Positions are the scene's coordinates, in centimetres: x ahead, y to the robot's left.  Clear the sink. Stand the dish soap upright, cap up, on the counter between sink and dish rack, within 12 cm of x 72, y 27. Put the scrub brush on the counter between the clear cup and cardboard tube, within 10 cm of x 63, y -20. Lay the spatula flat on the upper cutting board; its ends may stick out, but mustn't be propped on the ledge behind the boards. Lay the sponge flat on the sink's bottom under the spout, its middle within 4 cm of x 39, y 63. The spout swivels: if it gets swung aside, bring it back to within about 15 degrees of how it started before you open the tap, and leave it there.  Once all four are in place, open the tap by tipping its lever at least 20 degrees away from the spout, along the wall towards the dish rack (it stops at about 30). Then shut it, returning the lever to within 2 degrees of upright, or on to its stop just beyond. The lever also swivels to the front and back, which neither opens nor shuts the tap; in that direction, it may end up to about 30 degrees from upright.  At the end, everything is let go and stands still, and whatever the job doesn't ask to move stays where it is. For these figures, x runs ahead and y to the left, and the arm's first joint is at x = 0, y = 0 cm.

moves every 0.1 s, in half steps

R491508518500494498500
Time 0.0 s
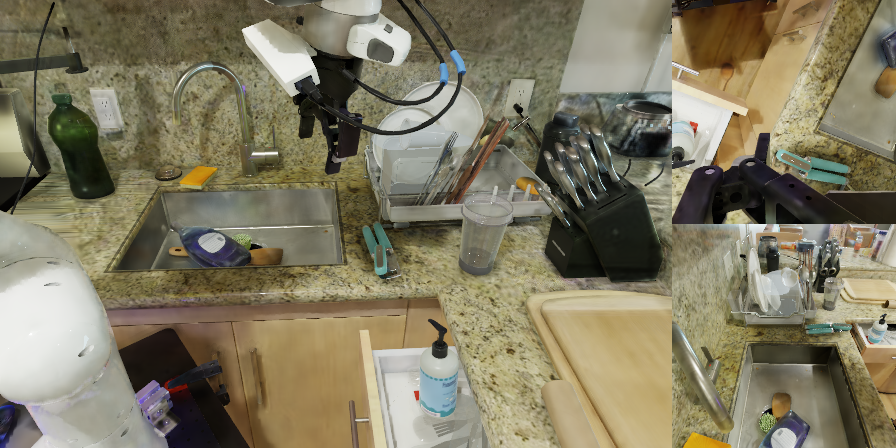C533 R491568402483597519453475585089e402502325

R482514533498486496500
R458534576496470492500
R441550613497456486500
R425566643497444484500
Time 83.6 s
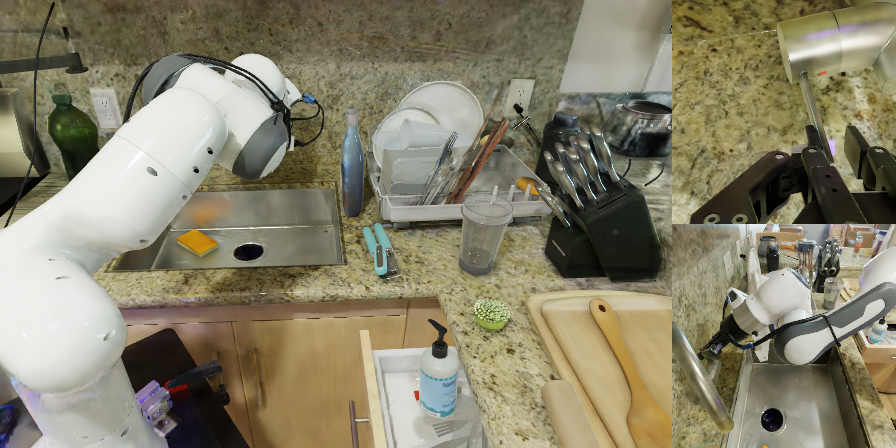C533 R449617563486562577401483495025e456553405

R494508498
R494508500
R494506500
R494506500
R494506500
R494506500
R494506500
R494506500
R494506500
R494506500
R502500492
R511492484
R515484473
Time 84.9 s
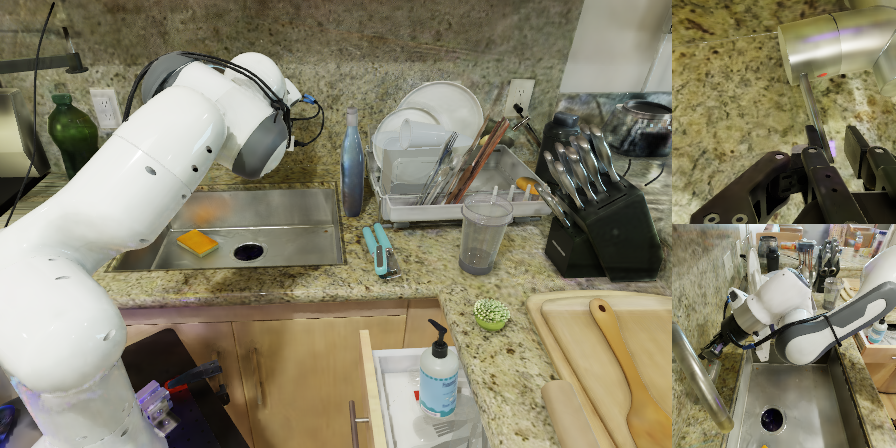C533 R449618563486563577401484495025e456551404

R518474465
R525448439
R532422419
R539402404
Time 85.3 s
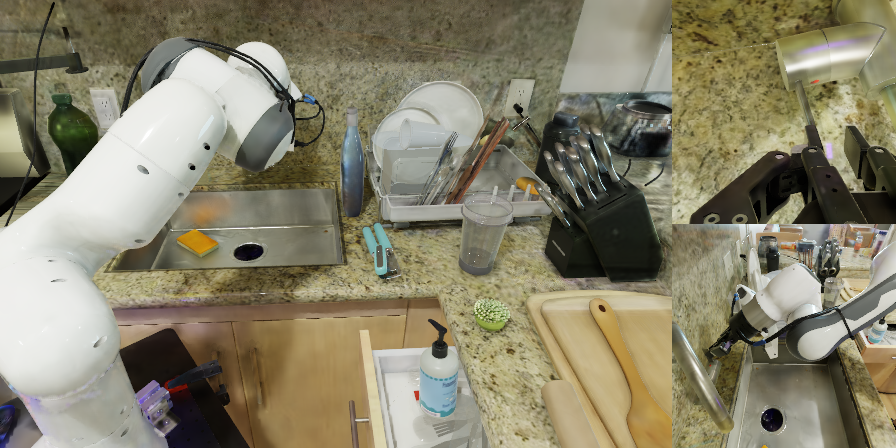C533 R450614555484563576402482495025e459545399

R545394394
R542410410
R533428429
R524450459
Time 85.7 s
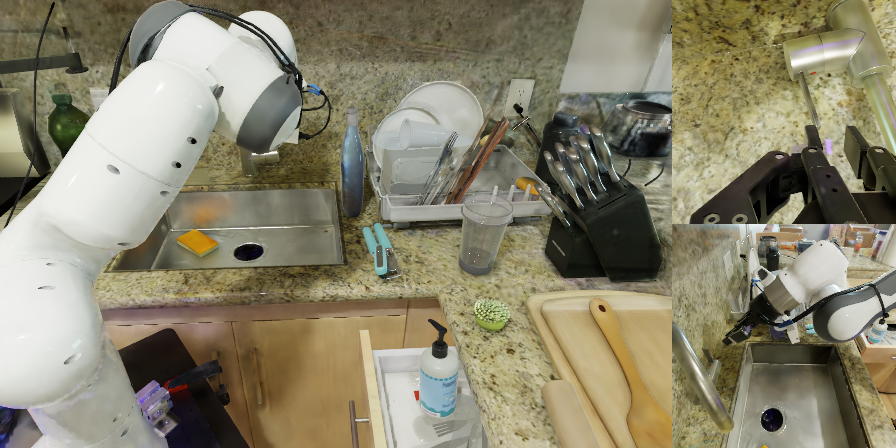C533 R454605543485564575402482495025e463534387

R517460483
R516462499508502500500
R520460509510502500500
R522464509508502498500
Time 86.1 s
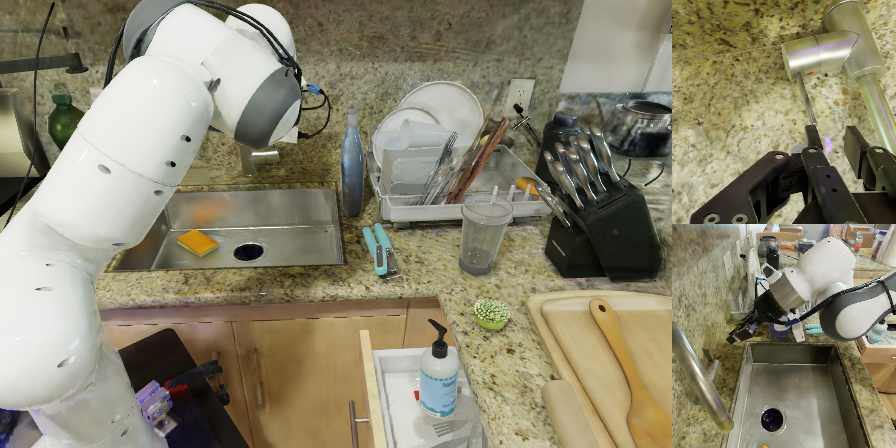C533 R454603541485564576402482496025e463532385

R518474507
R512484507
R504492506
R500498506
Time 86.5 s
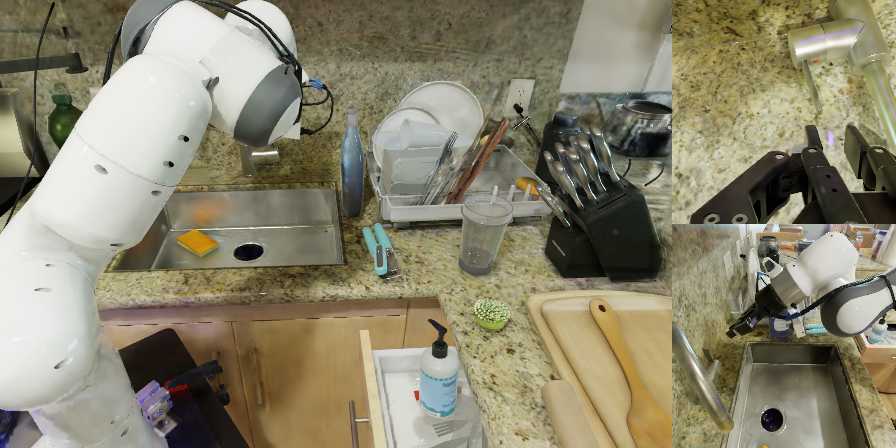C533 R456600541486562577402483496025e463531384

R500500506
R502500506
R502500506
R500500506
R500502506
R500502504
R498504504
R498504504
R498504504
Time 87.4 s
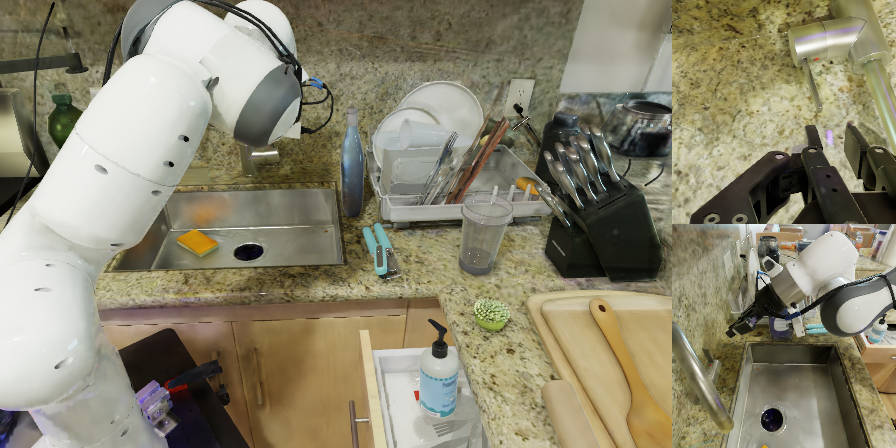C533 R456600541486562577401484495025e463531384

R500504504
R502504504
R502502502
hold
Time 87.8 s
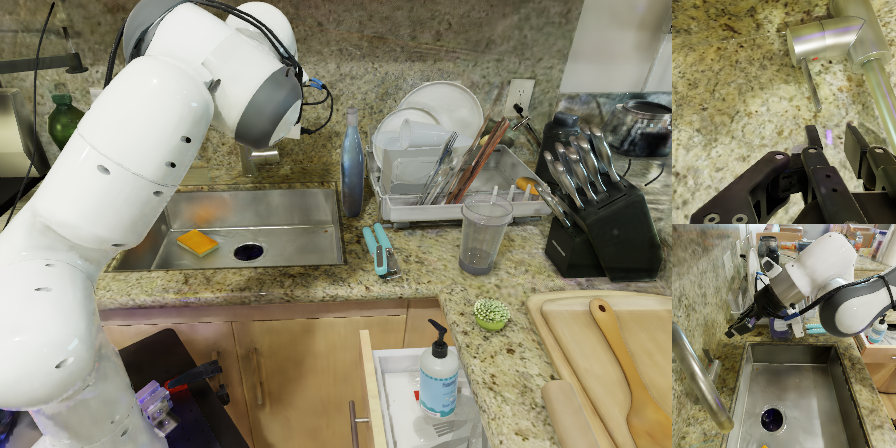C533 R455600542486562577402483495025e463532385

hold
hold
hold
R502500498500500500540
R502500498500500500540
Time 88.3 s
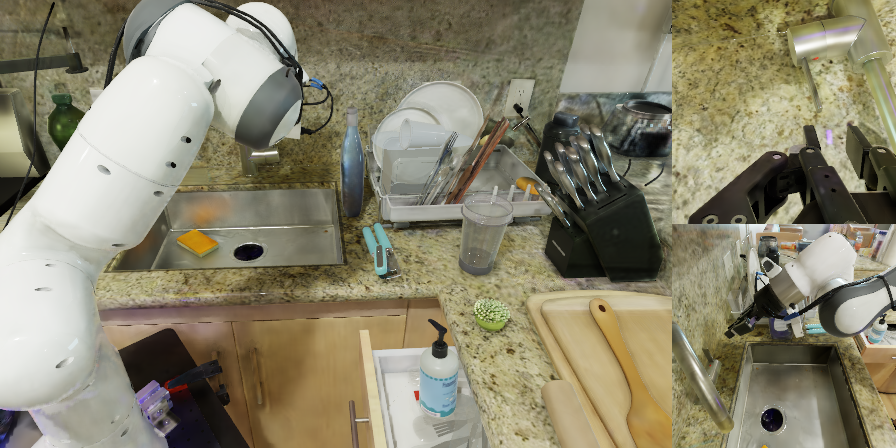C533 R456600542486562577402483495032e463532385

R502500498500500500540
R502500498500500500540
R500500498500500500540
R500500498500500500533
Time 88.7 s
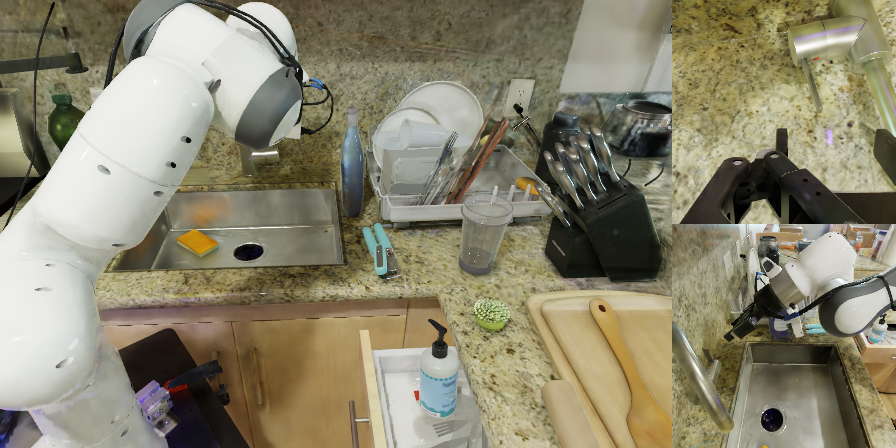C533 R456600542486562577402483495070e463532385

R500500498500500500523
R500500498500500500514
R500500498500500500505
hold
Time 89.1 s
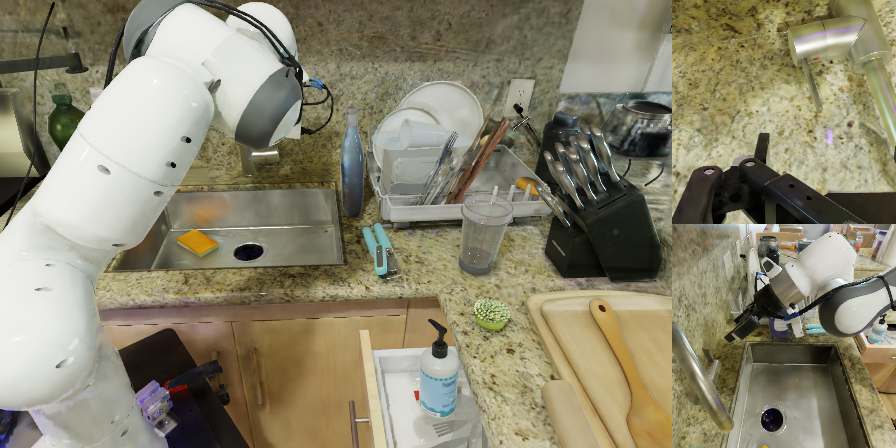C533 R456600542486562577402483495089e463532385

hold
hold
hold
hold
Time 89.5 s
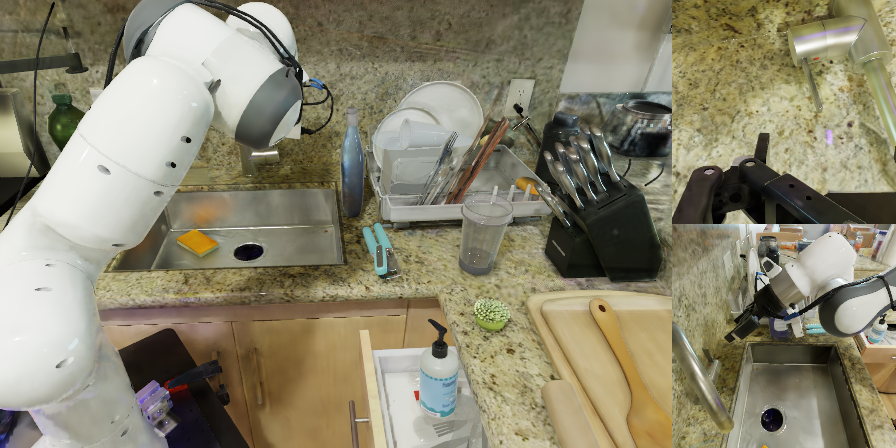C533 R456600542486562577402483495089e463532385

hold
hold
hold
hold
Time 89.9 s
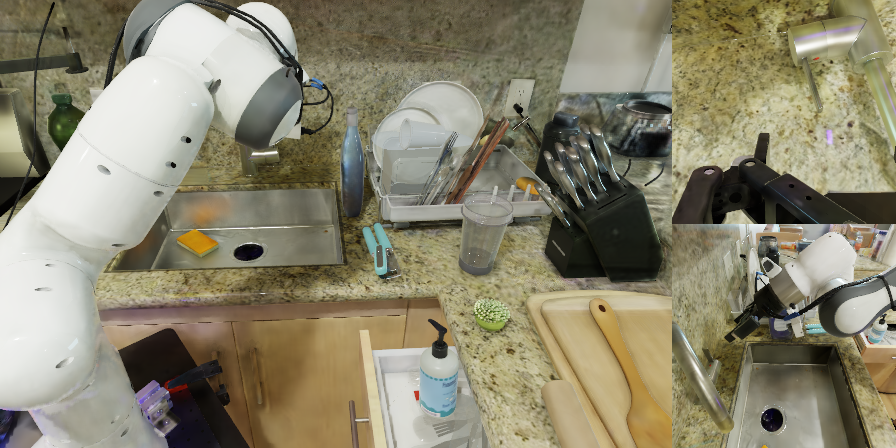C533 R456600542486562577402483495089e463532385

hold
hold
hold
hold
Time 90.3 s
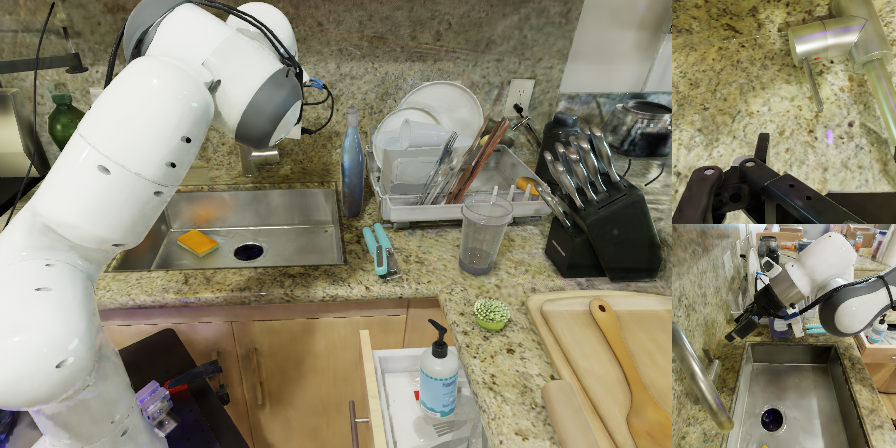C533 R456600542486562577402483495089e463532385

done
